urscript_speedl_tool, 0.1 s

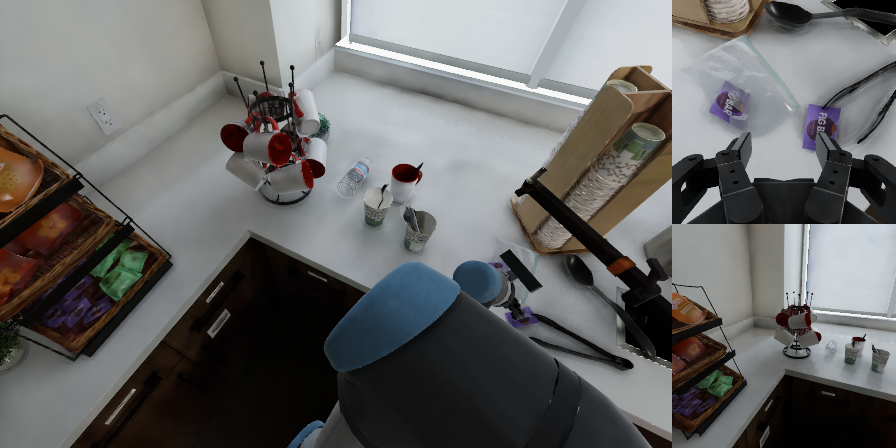R 422 722 328, 60 76 25, 39 0 -92, 58. Camera 817, 0 80 60, 100 0 0

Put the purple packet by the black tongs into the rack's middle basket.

speedl(in_tool([0.000, 0.000, 0.000, 0.03, 0.01, -0.02]), a=5)
rq_move(80)
